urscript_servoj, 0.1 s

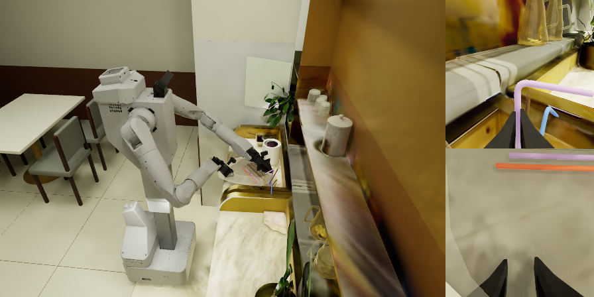R joints -38 -26 80 97 -71 -32 -39, 501 123 16, 52 40 -76, 61 -79 0, 25. L joints 50 29 -72 -66 59 -18 19, 766 -31 187, 58 -81 3, -82 -58 0, 4. Torso joints -135. Base. Camera 604 -1500 1355, -8 82 -56, 99 10 0
servoj([-0.6666, -0.4596, 1.4010, 1.6985, -1.2445, -0.5610, -0.6887]) # right
rq_move(185) # right
servoj([0.8704, 0.5002, -1.2488, -1.1448, 1.0365, -0.3124, 0.3317]) # left
rq_move(242) # left
set_torso([-0.135])
set_base([0.000, 0.000, 0.0000])

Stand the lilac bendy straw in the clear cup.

servoj([-0.6660, -0.4545, 1.4001, 1.6931, -1.2539, -0.5728, -0.6962]) # right
servoj([0.8656, 0.4966, -1.2503, -1.1350, 1.0352, -0.3207, 0.3353]) # left
rq_move(255) # left
